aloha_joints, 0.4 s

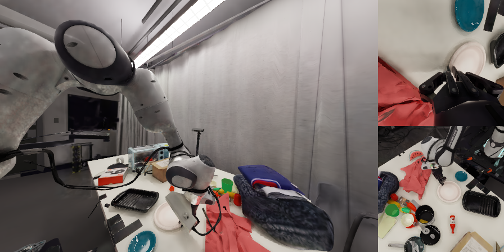R joints -14 29 1 -126 35 144 -45, 510 -64 20, -2 36 -93, -3 93 36, 14. Camera 182 -409 480, 72 69 -3, 69 -72 2
[-0.244, 0.510, 0.018, -2.191, 0.607, 2.519, -0.791, 0.16]

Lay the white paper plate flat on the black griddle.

[-0.327, 0.448, 0.022, -2.151, 0.671, 2.292, -0.870, 0.00]
